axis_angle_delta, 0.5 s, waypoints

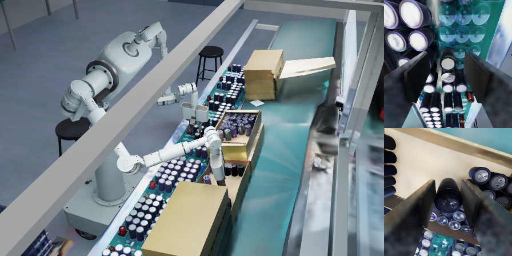R 622 -231 173, 17 16 -97, 32 -94 -10, 34. L 335 202 115, 0 14 -99, -100 0 0, 47. Camera 928 -1468 1339, -29 77 -56, 94 35 0

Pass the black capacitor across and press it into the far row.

right position: -11.3 10.4 3.4; rotation: 0.99 0.09 0.07 28.4; gripper: 2.3
left position: 0.1 -0.6 0.4; rotation: -0.98 -0.20 0.03 1.2; gripper: 4.8
